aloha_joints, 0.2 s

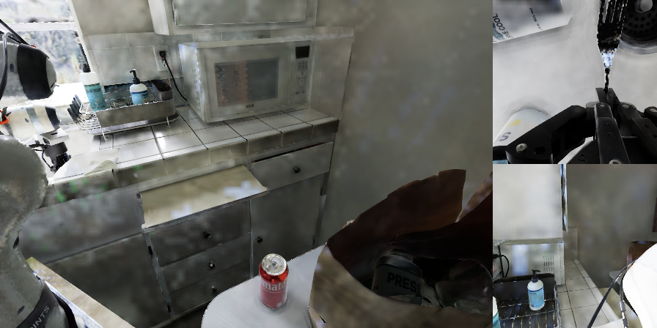R joints 50 61 13 -71 -16 128 113, 378 630 63, -1 -3 -100, 73 68 -3, 5. Camera 1 -410 576, 76 42 -50, 47 -88 -3
[0.868, 1.056, 0.231, -1.248, -0.277, 2.227, 1.976, 0.06]

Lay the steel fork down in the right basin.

[0.868, 1.135, 0.235, -1.166, -0.275, 2.247, 1.942, 0.00]
